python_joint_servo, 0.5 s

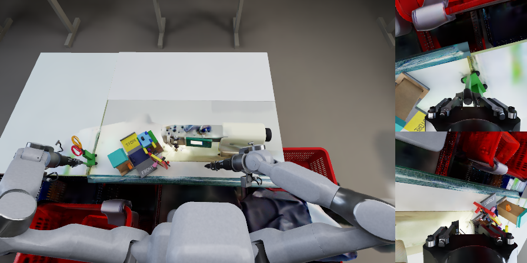R joints -85 -39 54 130 -19 29 -7, 346 -42 208, 17 62 -77, -31 77 55, 21. L joints 75 43 7 -85 82 -22 -44, 376 610 136, 25 -7 -97, 25 97 0, 16. Camera 59 -20 1171, 43 3 -90, 2 -100 -2
right.servo_j([-1.490, -0.683, 0.947, 2.262, -0.339, 0.505, -0.120])
right.gripper.move(0.021)
left.servo_j([1.306, 0.748, 0.120, -1.480, 1.433, -0.376, -0.761])
left.gripper.move(0.016)

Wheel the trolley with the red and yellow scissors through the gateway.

left.servo_j([1.187, 0.838, 0.220, -1.518, 1.450, -0.371, -0.852])
left.gripper.move(0.000)
